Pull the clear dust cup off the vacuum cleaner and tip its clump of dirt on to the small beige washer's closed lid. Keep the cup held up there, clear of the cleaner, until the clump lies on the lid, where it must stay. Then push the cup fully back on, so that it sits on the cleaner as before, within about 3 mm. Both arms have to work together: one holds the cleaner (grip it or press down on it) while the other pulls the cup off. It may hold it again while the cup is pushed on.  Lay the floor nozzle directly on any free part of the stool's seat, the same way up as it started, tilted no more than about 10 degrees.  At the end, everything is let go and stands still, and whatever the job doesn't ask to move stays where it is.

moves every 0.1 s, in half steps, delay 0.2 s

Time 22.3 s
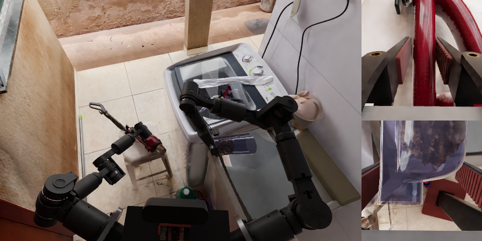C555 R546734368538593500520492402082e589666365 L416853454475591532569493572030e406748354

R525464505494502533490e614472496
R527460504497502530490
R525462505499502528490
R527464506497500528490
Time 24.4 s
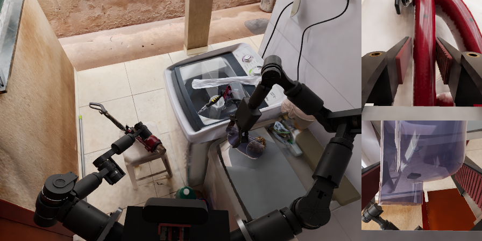C555 R557715367481598491524495403082e642659355 L416853454475591532569493572030e406748354

R387472310539382504490e377422504
R424494300541380497490e373414485
R464516320537392490490e381416470
R496528365532416488490e404432464
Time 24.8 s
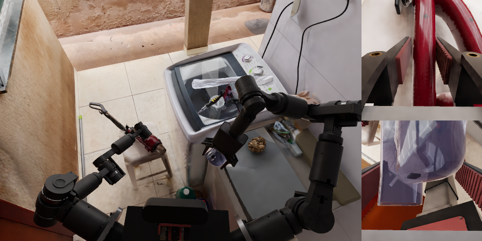C555 R535708339480598498578515439082e625649358 L416853454475591532569493572030e406748354

R508524422520450491490e441458473
R505510471507480496490e477482487
R500502494
hold
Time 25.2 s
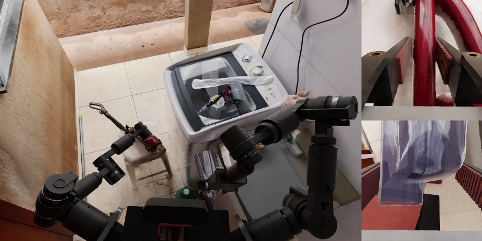C555 R532712309485598509599515501082e606635352 L416853454475591532569493572030e406748354

hold
hold
R490506503e494502502
R467524515498498501490e482514510
R437554533494494500490e467530521
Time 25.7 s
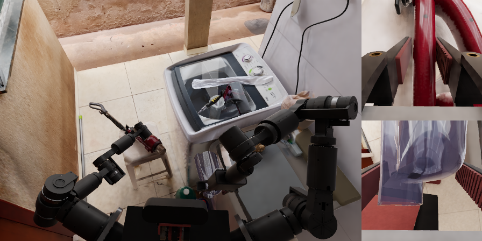C555 R532713309485599509599515502082e605635352 L416853454475591532569493572030e406748354

R414588553493492498490e451548529
R405626575496492495490e437564533
R408668598502488493490e431578533
R427706617509482489490e430590529
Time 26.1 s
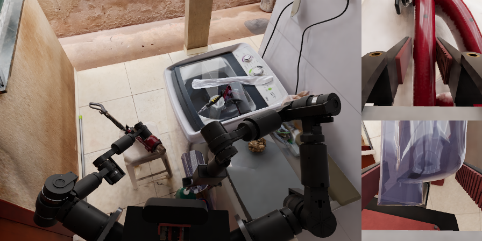C555 R517726318485599505599515507082e597642356 L416853454475591532569493572030e406748354

R454734629516474484490e426600524
R486748631524466482490e430606517
R514746628529456478490e435606509
R530728617530448475490e439604499
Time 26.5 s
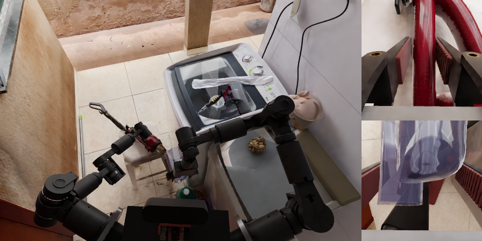C555 R502769345491599513596505526082e582661361 L416853454475591532569493572030e406748354

R537698601528444476490e447596492
R534664579525444479490e456584487
R524626561522450482490e461568485
R516588541516460484490e470552487
